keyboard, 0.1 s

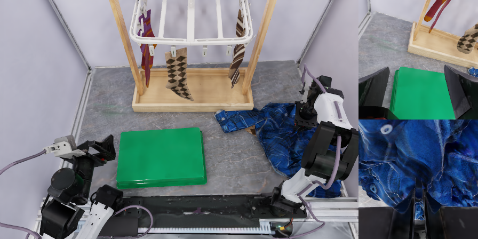R 432 858 458, 6 97 22, 97 0 -26, 9. L -296 665 328, -3 5 100, 94 -33 5, 84. Camera 960, -4 86 51, 100 5 0

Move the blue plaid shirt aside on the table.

R> x9
